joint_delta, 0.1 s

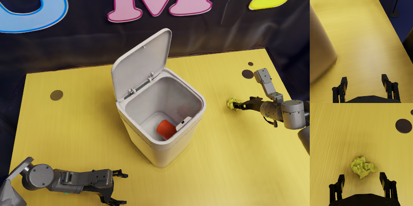R joints 18 47 -23 -79 46 43 6, 555 -370 86, 65 13 -75, 20 -98 0, 72. L joints -20 70 49 -108 -29 1 -58, 270 131 130, -10 -79 -61, -99 13 0, 72. Camera 122 51 891, 51 -7 -86, -13 -99 0

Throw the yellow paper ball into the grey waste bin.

R513484488534483481511501 L500500500500500500500501
